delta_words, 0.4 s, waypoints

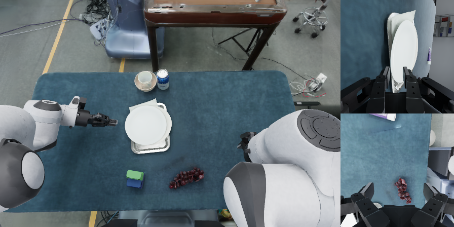R 224 576 78, 2 100 -1, -1 -1 -100, 85. L -276 809 292, 86 50 1, 50 -86 1, 24. Camera 884, 0 92 39, 100 0 0

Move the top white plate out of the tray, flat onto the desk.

L right 7 down 16 away 2 tipaway 0 close 1
